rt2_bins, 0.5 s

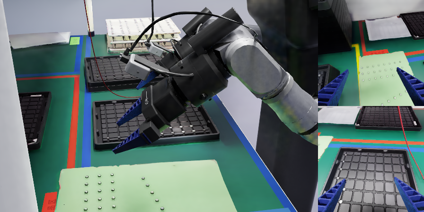R 342 -224 100, 81 11 -58, 12 -99 -2, 103. L 440 231 220, 81 -11 -58, -13 -99 0, 103. Camera 467 914 616, -14 -89 -44, -99 15 0

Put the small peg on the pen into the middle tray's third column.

0 128 128 128 128 128 128 0 143 86 132 131 118 101 0
